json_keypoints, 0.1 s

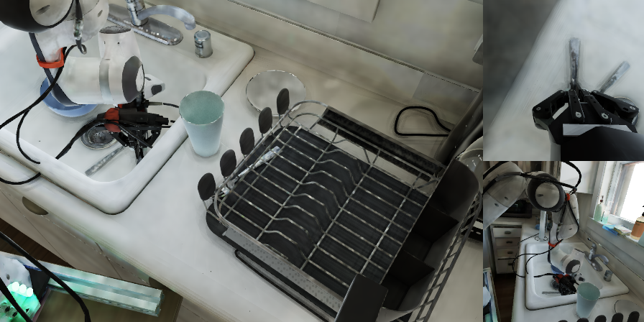R 445 -88 -174, -26 -6 -96, -22 97 0, 10. Camera -128 -498 756, 54 13 -83, 23 -97 0
{"arm": {"points": [476.1, -80.2, -58.6, 448.3, -102.1, -174.2, 441.7, -73.1, -174.3]}}

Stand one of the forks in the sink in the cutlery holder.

{"arm": {"points": [475.0, -79.2, -55.9, 446.1, -96.4, -171.5, 441.6, -76.8, -171.5]}}
